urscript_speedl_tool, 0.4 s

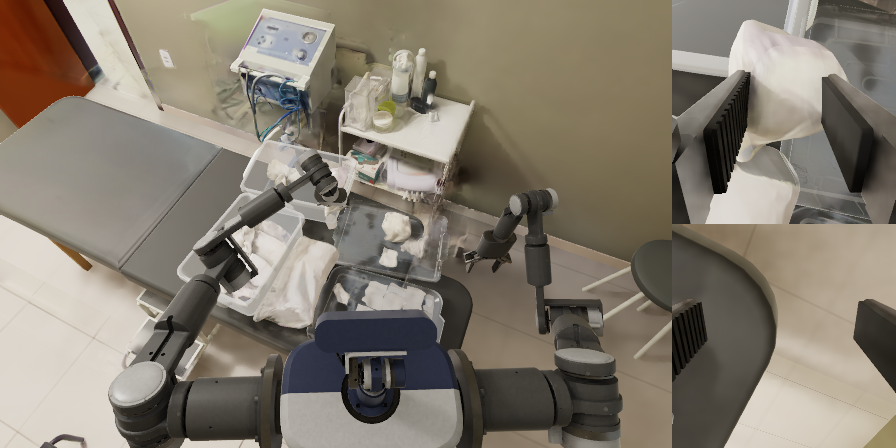R 444 1160 598, -1 100 -4, 100 2 1, 75. L -21 1059 792, 4 88 48, 100 0 -9, 34. Camera 1276, -1 83 56, 100 2 0

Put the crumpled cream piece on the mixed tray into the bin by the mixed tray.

speedl(in_tool([0.000, 0.000, 0.000, 0.00, 0.00, 0.00]), a=5) # right
rq_move(0) # right
speedl(in_tool([0.036, -0.024, 0.015, -0.01, 0.02, 0.05]), a=5) # left
rq_move(150) # left
